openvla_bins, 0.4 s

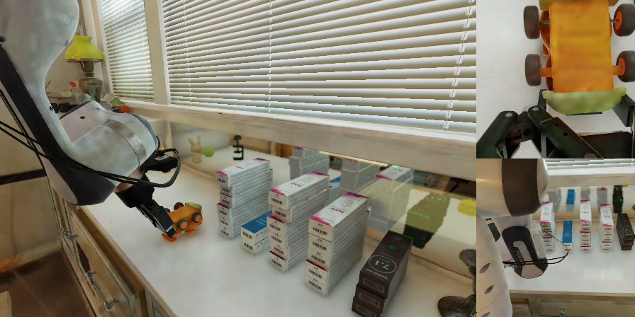R -188 178 671, 33 78 53, 69 18 -70, 67. Camera 388, -2 -96 -28

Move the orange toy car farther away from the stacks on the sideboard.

128 128 128 128 128 128 80
